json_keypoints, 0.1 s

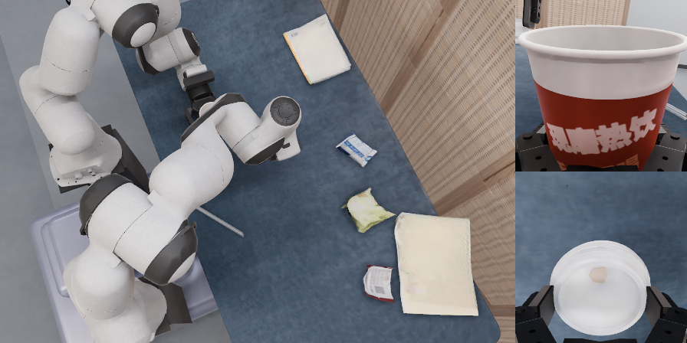R 502 72 134, -2 21 -98, -100 -7 0, 66. L 366 176 72, 5 -99 -13, -99 -7 14, 56. Camera 297 -395 1414, 10 28 -95, 94 -34 0
{"right": {"points": [504.4, 46.4, 251.6, 545.3, 74.4, 134.2, 459.7, 68.8, 134.4]}, "left": {"points": [360.2, 295.0, 87.5, 328.4, 173.6, 77.2, 403.8, 178.7, 66.8]}}

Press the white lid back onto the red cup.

{"right": {"points": [484.4, 62.3, 271.2, 521.3, 89.9, 153.8, 443.4, 85.0, 154.1]}, "left": {"points": [360.4, 293.4, 76.5, 328.7, 172.7, 60.2, 404.4, 177.3, 55.6]}}
